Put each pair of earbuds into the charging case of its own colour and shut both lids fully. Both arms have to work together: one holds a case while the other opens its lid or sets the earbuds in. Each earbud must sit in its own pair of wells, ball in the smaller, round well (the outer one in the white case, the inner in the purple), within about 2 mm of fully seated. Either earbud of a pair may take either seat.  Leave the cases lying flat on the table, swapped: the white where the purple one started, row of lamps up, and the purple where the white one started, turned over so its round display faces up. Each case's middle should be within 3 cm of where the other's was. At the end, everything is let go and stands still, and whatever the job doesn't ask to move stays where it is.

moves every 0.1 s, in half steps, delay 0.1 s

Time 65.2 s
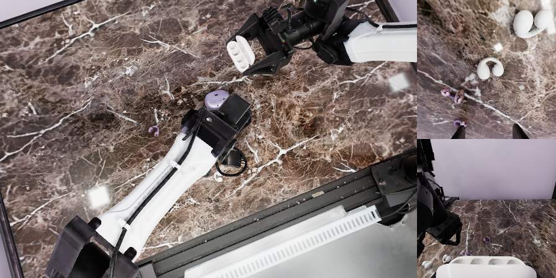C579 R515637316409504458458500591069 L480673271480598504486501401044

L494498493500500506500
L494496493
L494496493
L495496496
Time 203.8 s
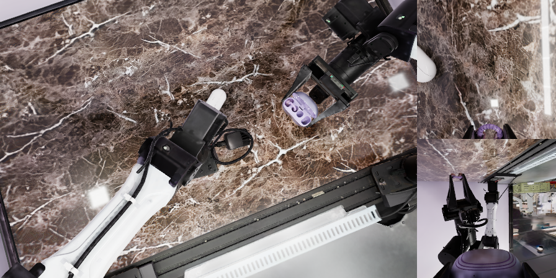C579 R540640294431533435569499427065 L494673273530592525532516406028

L575390522539478436500
L575384524540476434500
L575380524540476434500
L572376525540476432500
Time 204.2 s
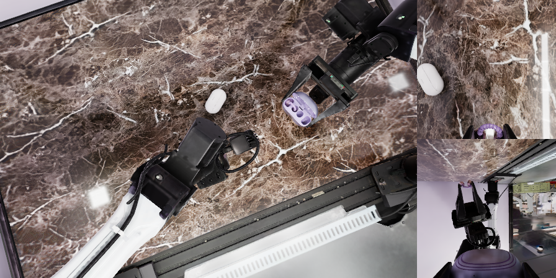C579 R540640294431533435569499427065 L503667271546580539545517412028

L571372527540476432500
L568370525542476433500
L565366526542474433500
L560362527545472432500
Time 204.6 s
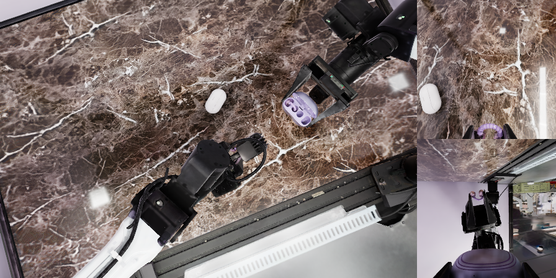C579 R540640294431533435569499427065 L513662270558564551556514418028

L559358526545470430500
L554352526545470430500
L550346525544470427500
L546346525544468427500
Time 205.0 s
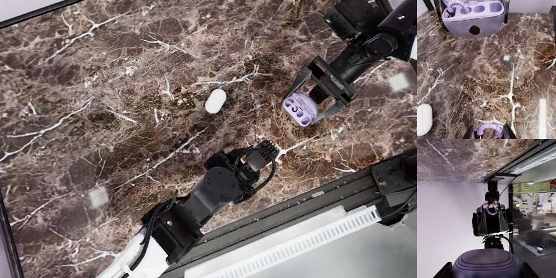C579 R540640294431533435569499427065 L524655269565543562566509425028

L537368530537474440500
L527394535528478453500
L516418536521482465500
L514424536518486473500
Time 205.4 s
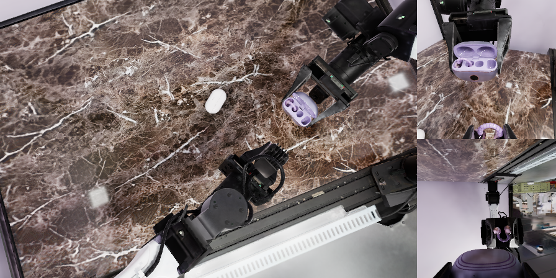C579 R540640294431533435569499427065 L531646271566523571573503432028

L518418531519488475500
L522414531519492475500
L525410529519492473500
L519412527519492475500
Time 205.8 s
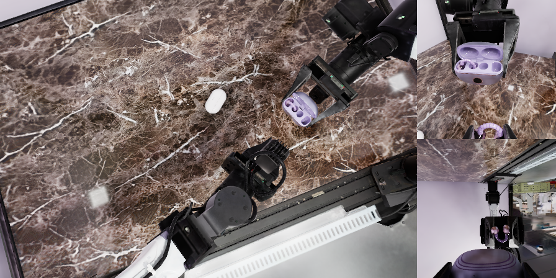C579 R540640294431533435569499427065 L533647273564521574575502434028

L514416523518492477500
L510418519517494479500
L510418519517494479500
L510420519517494479500
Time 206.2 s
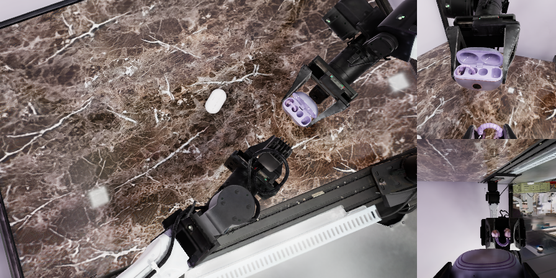C579 R540640294431533435569499427065 L534646274564520574575502434028

L510420519517494479500
L508426516516496481500
L504450510512496487500
L500474504505498493500
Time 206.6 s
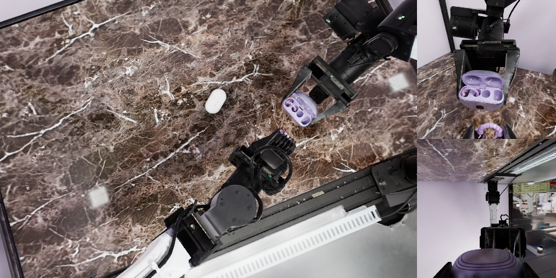C579 R540640294431533435569499427065 L536638277564511576577500436028

L497492501
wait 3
L513498510496500499500
L526494521494498498500
L539494533491496496500
